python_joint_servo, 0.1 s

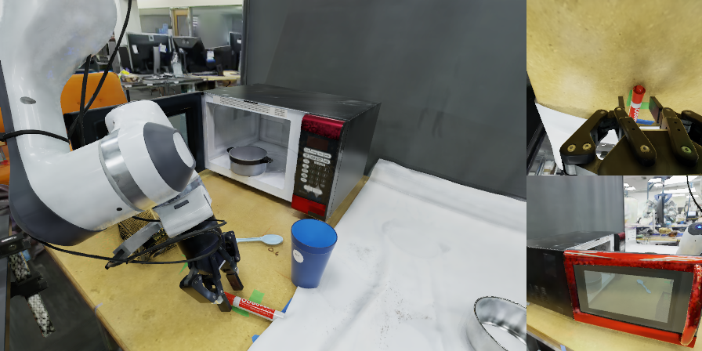R joints 45 60 -47 -137 -44 198 122, 468 -96 25, 24 -41 -88, 87 49 0, 42. Camera 283 -358 423, 61 66 -44, 76 -65 7
arm.servo_j([0.789, 1.052, -0.822, -2.398, -0.762, 3.458, 2.137])
arm.gripper.move(0.042)

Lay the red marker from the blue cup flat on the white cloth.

arm.servo_j([0.803, 0.948, -0.854, -2.450, -0.795, 3.413, 2.104])
